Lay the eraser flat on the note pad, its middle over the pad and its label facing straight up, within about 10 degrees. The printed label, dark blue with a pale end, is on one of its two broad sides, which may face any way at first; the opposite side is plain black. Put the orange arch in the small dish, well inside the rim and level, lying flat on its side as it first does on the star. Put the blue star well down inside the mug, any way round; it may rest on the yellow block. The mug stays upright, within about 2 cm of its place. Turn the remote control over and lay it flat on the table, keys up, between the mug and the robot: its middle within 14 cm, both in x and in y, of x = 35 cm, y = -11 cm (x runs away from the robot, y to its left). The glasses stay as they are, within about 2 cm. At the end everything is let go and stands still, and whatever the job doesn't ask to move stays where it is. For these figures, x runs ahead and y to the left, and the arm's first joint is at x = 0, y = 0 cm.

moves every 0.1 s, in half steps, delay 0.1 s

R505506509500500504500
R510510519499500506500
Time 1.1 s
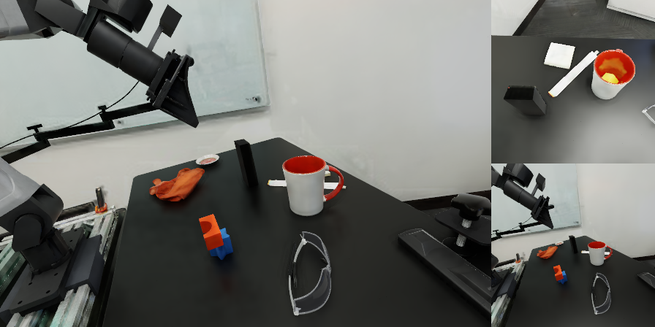C524 R465528368569568526536499407074

R525532549498502516500
R536560576497504528500
R541594605492506535500
R536610613488510539500
R523610603486514535500
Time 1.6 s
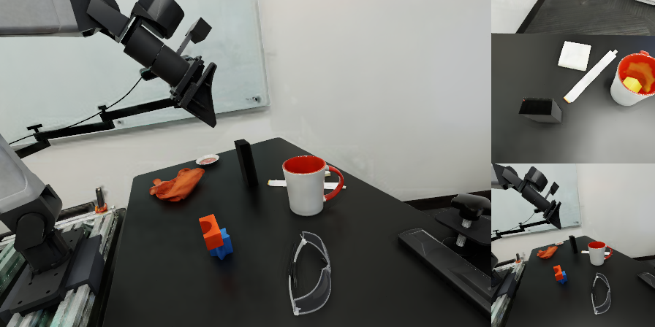C524 R472535382561575527537503407074

R514604590485516531500
R500584554485516525500
R493566527486514519500
R488546501486510515500
R487534491489508513500
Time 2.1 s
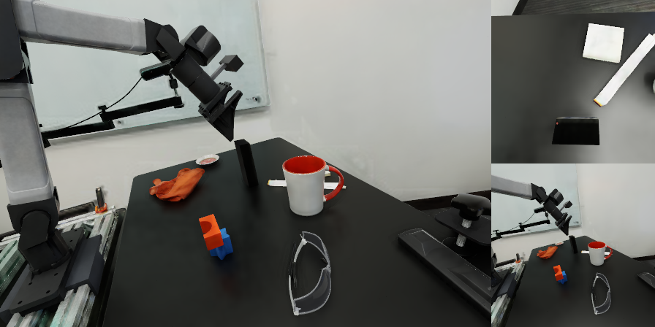C524 R476548400552583522533504406074

R487530489489506511500
R485532488489504511500
R483534486487502513500
R483534486487502513500
R485530488489502511500
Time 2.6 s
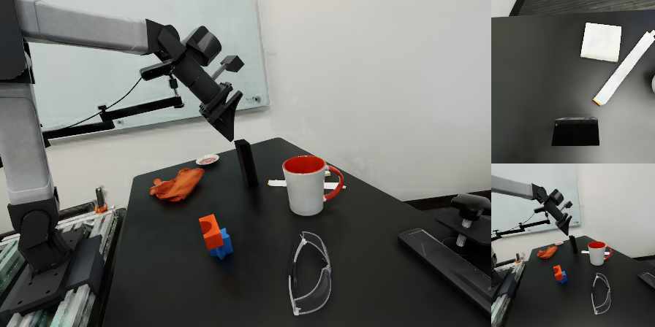C524 R476549400552583520531504405074

R489520493491502507500
R492508497
hold
hold
hold
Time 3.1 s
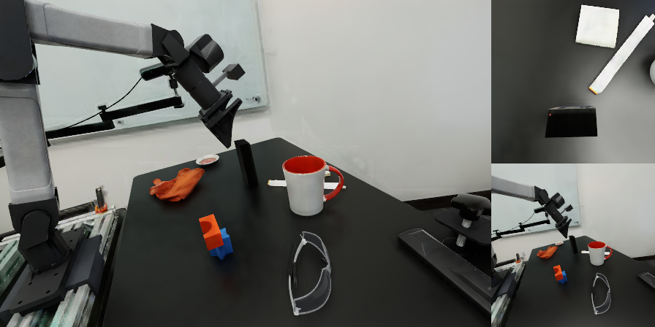C524 R474552398548586516530500405074

hold
R508504503500498502500
R511508505499498506500
R527524511494496517500
R535540512491494529500
R537554512490492537500
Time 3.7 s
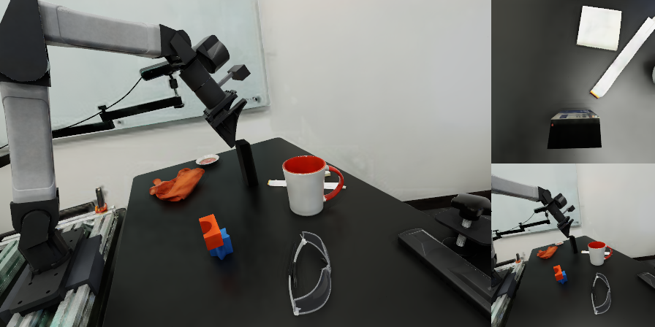C524 R478553401546588514530499405074

R530564499489492543500
R515560492489492541500
R505550492492492537500
R493540491494492534500
R493532493497494528500
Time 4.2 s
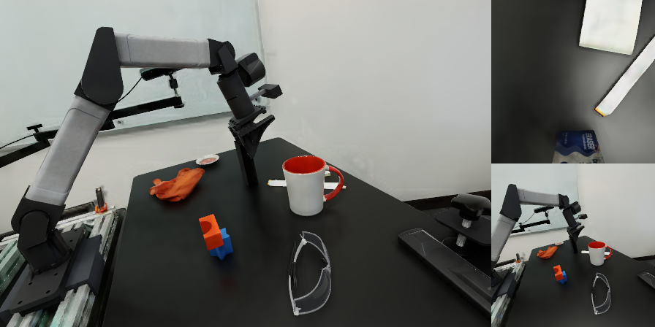C524 R487565404528596507531498405074

R489524491498494522500
R489518489500496518500
R489510489500496514500
R493506491503496510500
R497504494505496509500
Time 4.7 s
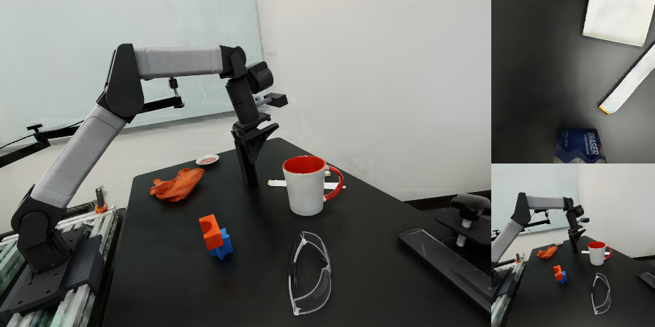C524 R487568404520598504532497405074

R499504494505496507500
R501504494505498507500
R500504496504498504500
R500504498
R498504502
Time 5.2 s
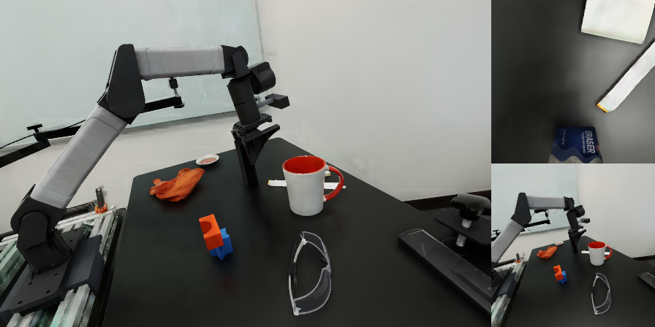C524 R487568403517598506533500406074

R498502504
hold
hold
hold
R500502502500500500460
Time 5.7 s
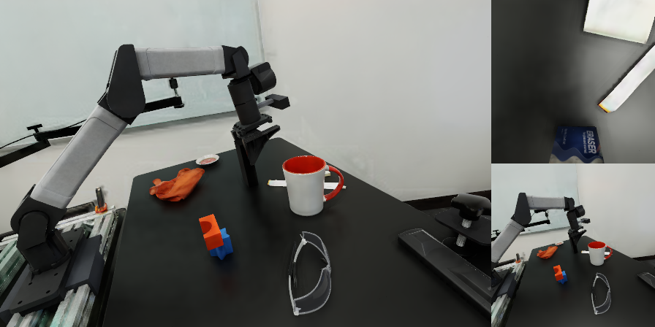C524 R487568403517598507534500406074

R500502500500500500460
R500502500500500500460
R500500502500500500460
R500500500500500500460
R500500500500500500460
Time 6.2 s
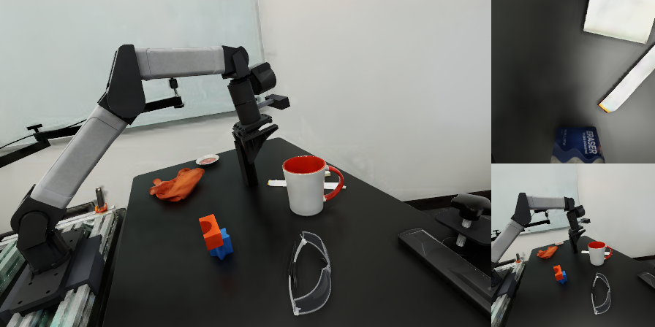C524 R487569403517598506534500406048

R500496500
R500490502
R508474505505500489490
R515458508510500479490
R550440518517500456490
R587418530525500432490
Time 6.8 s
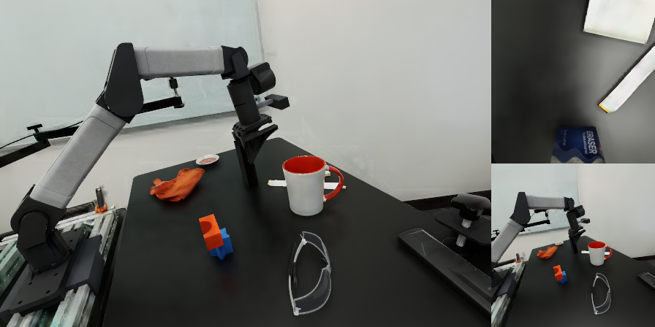C524 R486569403518598507534501406048

R634404547532502409490
R673392557534504391490
R687406557530508387490
R683422552526512388490
R661444538523518396490
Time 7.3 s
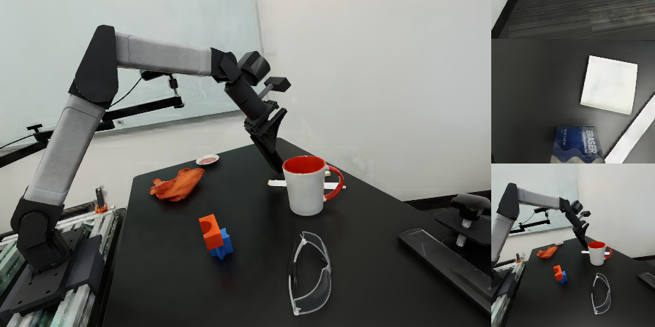C524 R505565409555581520534499406048

R644452528523520400490
R621454515523524404490
R602456507522526408490
R574462490524530412490
R549464477525532416490
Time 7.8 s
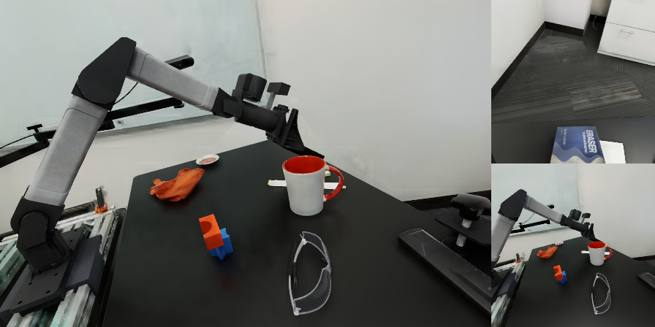C524 R525568411588544519524493403048

R524464466526532424490
R510456461526530428490
R504464466525526440490
R501476474521520452490
R500488484518514466490
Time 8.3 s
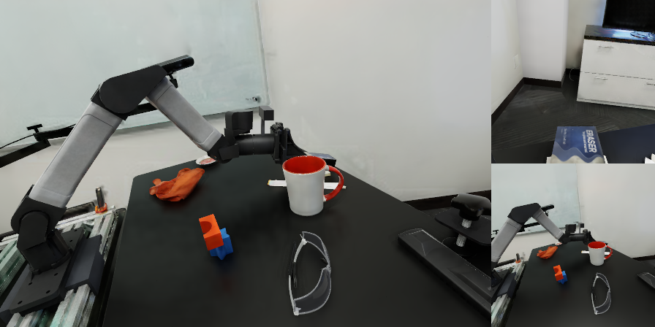C524 R528574406599514509510495401048

R497500490513510475490
R495500493510508481490
R494498495507508487490
R494502495505508490490
R494506495503506492490
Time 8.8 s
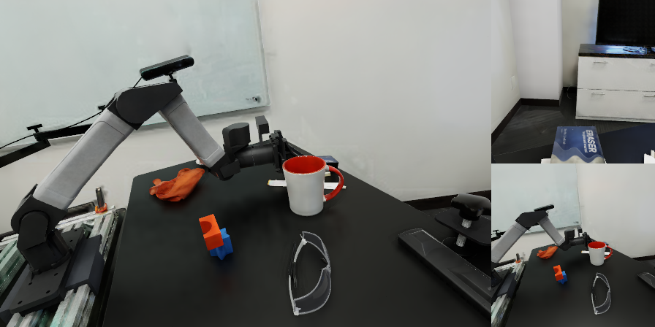C524 R529577404600500506506500400048

R494508495503506494490
R494508495502506496490
R494506495502506498490
R494506495500506500490
R494506495500506500490
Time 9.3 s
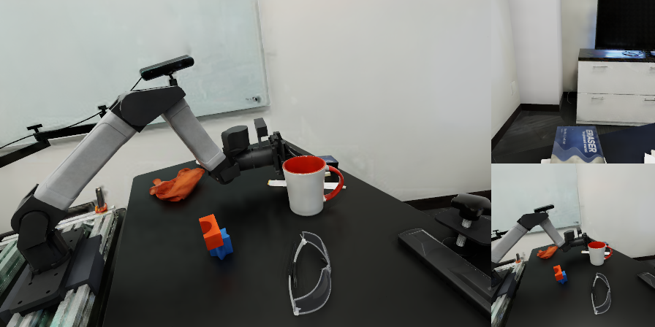C524 R529578404600497506506501400048

R494506495500506500490
R494506495500506500490
R496506496
R496506496
R498506496
R498504498
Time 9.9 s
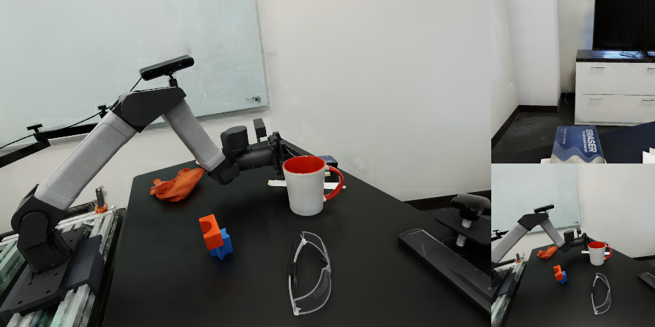C524 R528578404600497504504502400048

R500504496
R500504498
R500504498
R500504498
R500504498
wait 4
R500502498500500502527
R500502498500500502527
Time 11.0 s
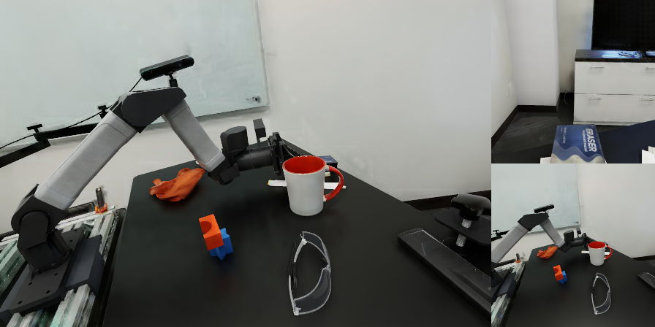C524 R528578404600497503503502400048

R500502498500500502526
R500494502500498500506
R500478504
R500468502
R496444504
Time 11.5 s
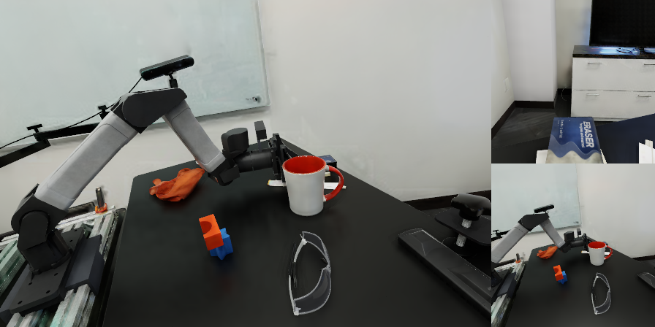C524 R528580403600499502502500400074

R494420503
R494380501503498494500
R498340500505498490500
R507310487503498490500
R513304469498498496500
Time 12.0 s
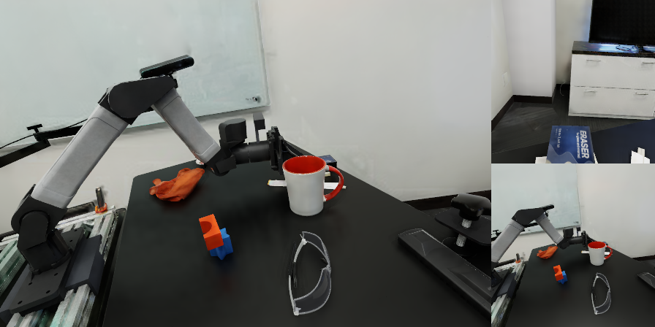C524 R527572403600502502502498400074

R514318445491498505500
R517334419485498512500
R511372399477496526500
R502402394472492537500
R474452387468488555500
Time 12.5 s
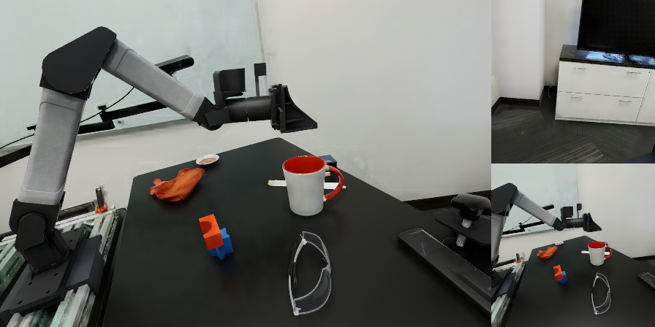C524 R530543388600508497498491400074

R453490380464484569500
R419512378469482579500
R395518376475482584500
R365508387483482583500
R348492397491484580500
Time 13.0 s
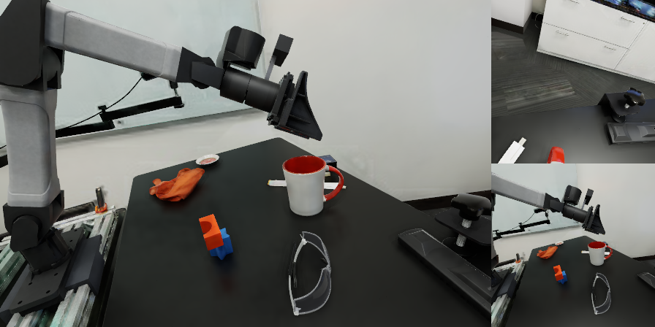C524 R522545361586550492507472404074

R334486414500484578500
R327486425506486577500
R322504438511490582500
R317522448515492588500
R325524465519494587500
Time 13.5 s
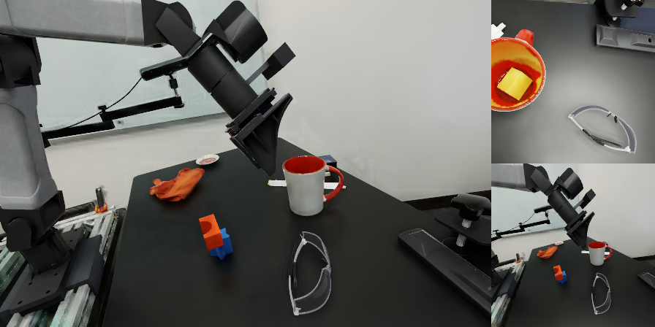C524 R494549340550586490523476406074

R338524476521498585500
R376516491521498565500
R409508502519500548500
R449494510518498524500
R478486514513500509500
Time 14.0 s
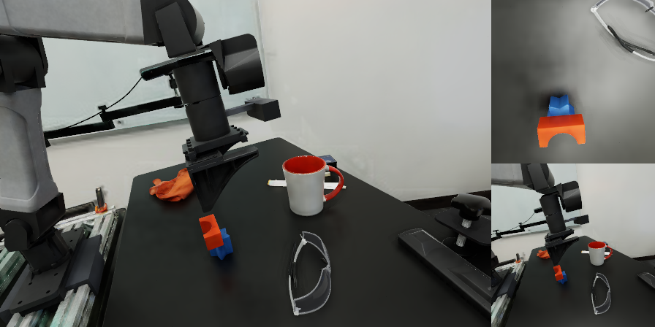C524 R469554334506600496529494404074

R499486512512500499500
R507486511511500495500
R511488509511500493500
R511488509511500493500
R511490507509502493500
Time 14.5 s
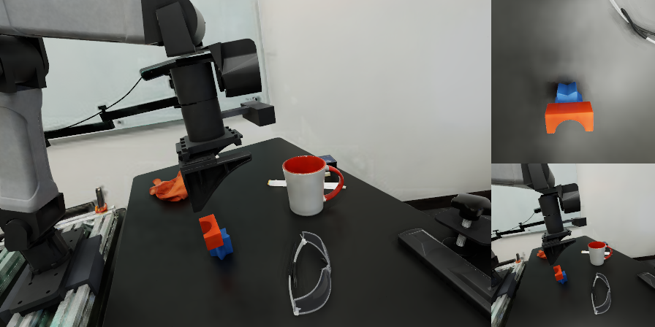C524 R466554335502600498530498405074

R508492505505502494500
R504494504
R504496502
R504496500
R504496500
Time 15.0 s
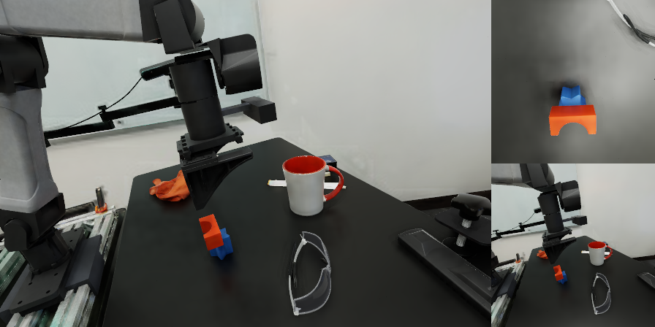C524 R467553335503600501529500404074

R504496500
R504496500
R504496500
R504496500
R504496500
R504496500
R504496500
R504496500
R504496498
R502496498
R502498498
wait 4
R500508500500498504500
R500516500499498508500
R502540502496496516500
R504564502493494525500
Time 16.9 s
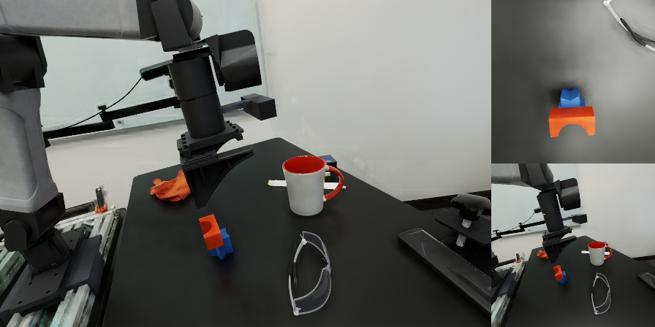C524 R468552335505600501529500404074

R504588502490492533500
R500600502488492539500
R496588500488492533500
R496574498489494525500
R494558495490496517500
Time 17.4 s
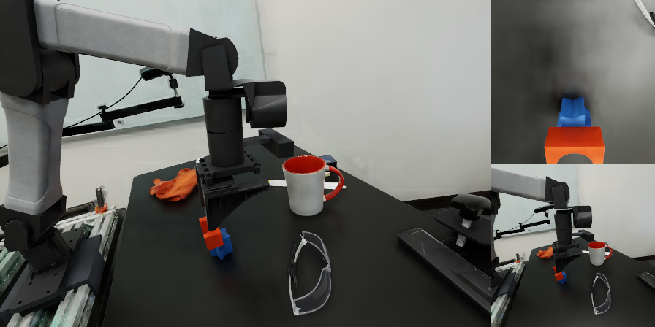C524 R469565336489599498531502405074

R496554496492496515500
R496548498493496513500
R492546497493498513500
R492538497495498511500
R490532497495498511500
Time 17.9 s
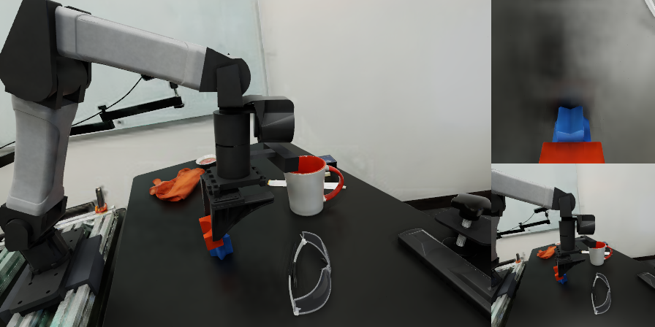C524 R470570336486599496532501405074

R488530499495498513500
R486530498495498513500
R486530498495496513500
R486530498495496513500
R488526499497498512500
R490516497497498508500
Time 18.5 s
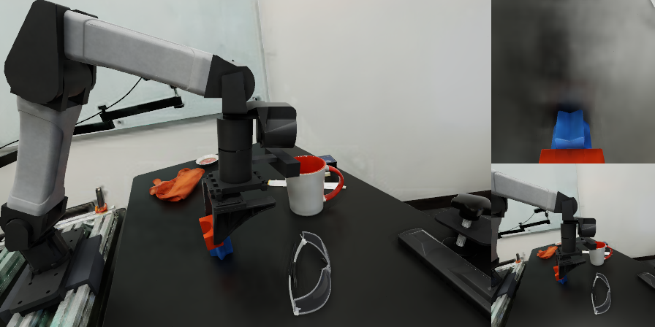C524 R469573336484598495532500405074

R492504497
R494500497
R494500499
R496500500
R496500500
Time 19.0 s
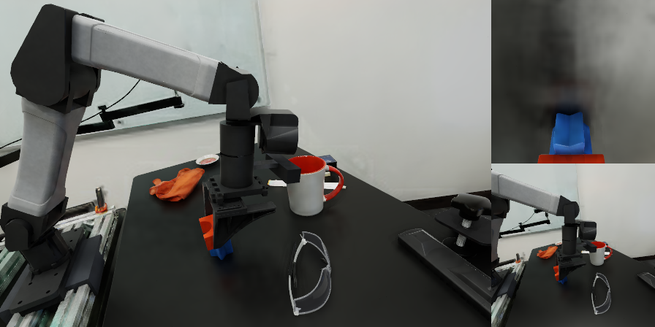C524 R469574336482598494532500405074

hold
hold
hold
hold
hold
R502498500500500498460
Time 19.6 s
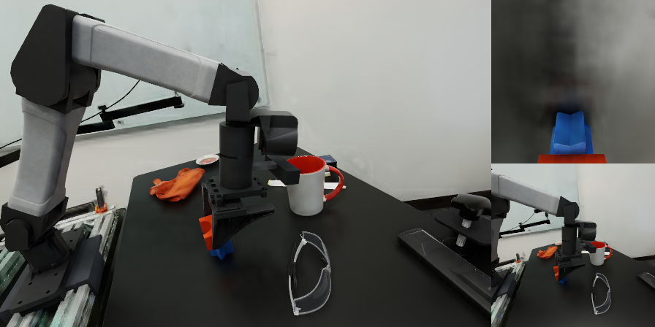C524 R468574336481598494532500405074

R502498500500500498460
R500498502500500500460
R500498500500500500460
R500496500500500500460
R500496500500500500460
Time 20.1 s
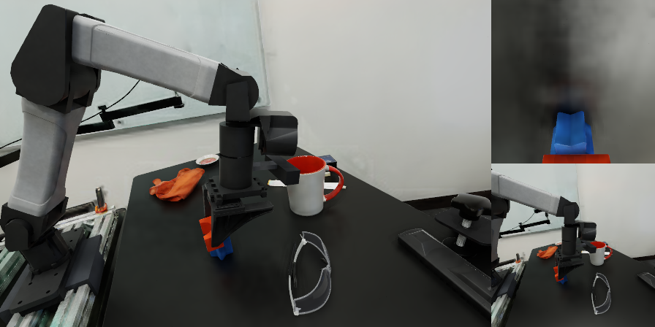C524 R468574336481598494533500405057

R502484502
R502472502
R506456523501508494490
R509440543501516490490
R512440592504532484490
R512444630506546479490
R509452662513558477490
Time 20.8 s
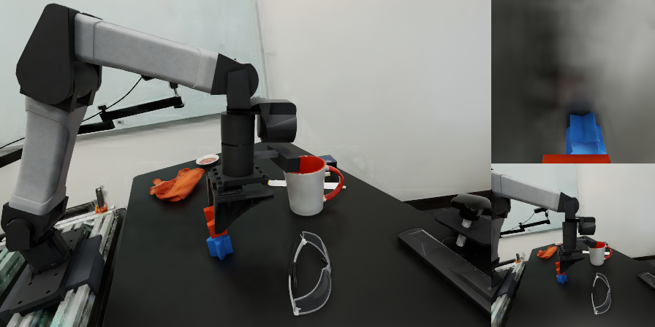C524 R470571343485599493527497404057

R507458680519568476490
R508460688525574477490
R511460690529578477490
R509458694532578479490
R505454696536578484490
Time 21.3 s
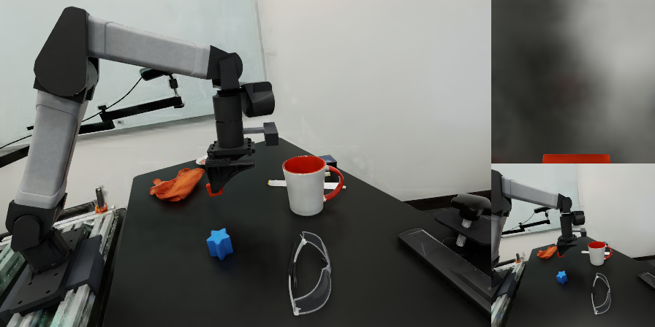C524 R468569375492600500494499400057

R497456697537576490490
R489458696539576496490
R479462695538576504490
R469464694537574510490
R457468688534574518490
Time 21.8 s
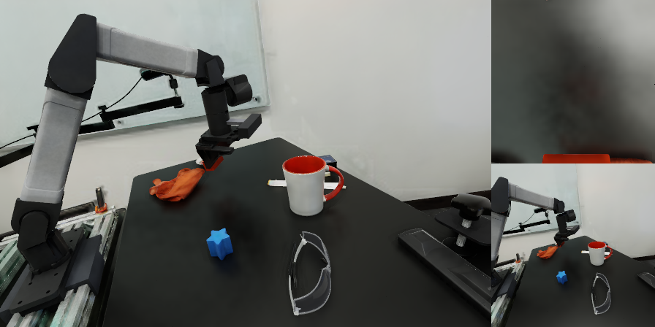C524 R461568409498599514456511411057

R448472685533572526490
R445478669529568529490
R445484653527564533490
R463490615519552528490
R479492584516540524490
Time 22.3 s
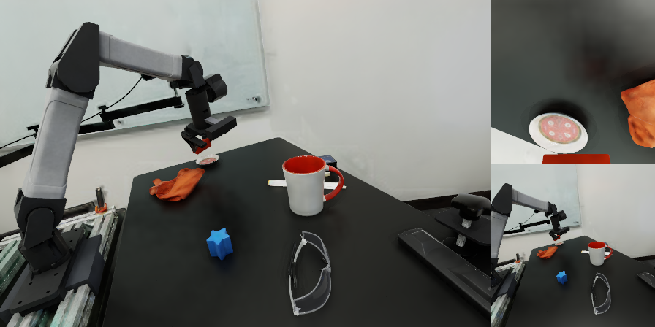C524 R447565439494596527427514433057

R498492552512528517490
R508490535511518511490
R513490526509512507490
R512490521510508505490
R512490519510506505490
